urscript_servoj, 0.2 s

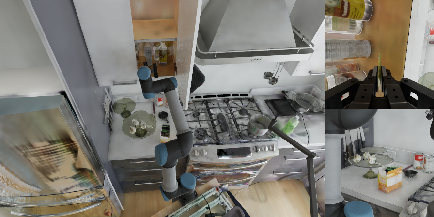R joints -187 -81 49 -113 -107 96, 651 -20 627, 73 -39 -55, -54 16 -83, 5. Camera -434 442 1503, 59 -32 -74, -48 -88 0
servoj([-3.2689, -1.4200, 0.8577, -1.9639, -1.8713, 1.6729])
rq_move(241)

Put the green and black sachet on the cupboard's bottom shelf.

servoj([-3.2997, -1.2655, 0.7076, -1.9915, -1.7925, 1.6181])
rq_move(254)
